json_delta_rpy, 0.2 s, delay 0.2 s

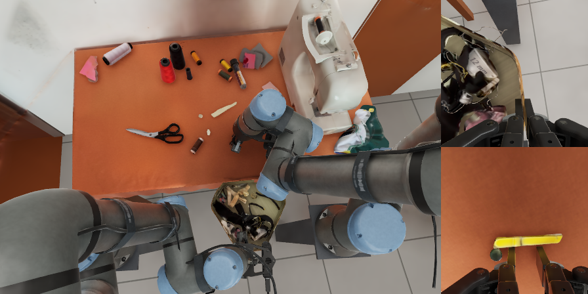R 314 -46 15, 8 21 -97, -94 35 0, 24. L -48 -61 -24, 5 -26 -96, -100 6 -7, 4. Camera 1 18 864, 32 -2 -95, -5 -100 0

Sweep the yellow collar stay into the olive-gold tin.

{"right": {"position": {"x": -8.4, "y": -12.6, "z": -0.4}, "rotation": {"roll": -0.4, "pitch": 0.1, "yaw": -17.0}}, "left": {"grip": 0.00}}
